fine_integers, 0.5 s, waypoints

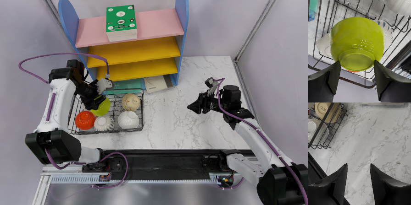R 262 -157 178, 55 72 -43, 55 -70 -46, 40. L 267 330 207, 20 -22 -95, -89 -45 -8, 59. Camera -109 14 859, 50 3 -87, 0 -100 -3
26214,-15668,17849,-21437,-4139,-10376,4016,26731,33032,20689,25684,-15943,4468,5853

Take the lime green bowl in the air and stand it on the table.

22717,-9365,21775,-16954,-8591,-12256,3982,27365,25998,24204,24633,-9931,7262,4040
